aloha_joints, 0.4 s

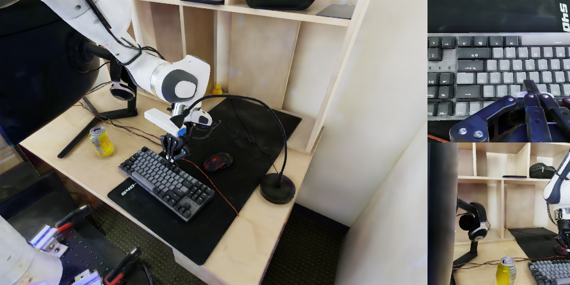R joints -3 22 -2 -122 2 119 -3, 446 -33 86, -44 7 -90, 9 100 3, 0. Camera 92 -466 635, 62 44 -65, 58 -81 0
[-0.058, 0.390, -0.032, -2.138, 0.042, 2.084, -0.056, 0.00]

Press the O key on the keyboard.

[-0.041, 0.380, -0.034, -2.213, 0.009, 2.169, -0.043, 0.00]
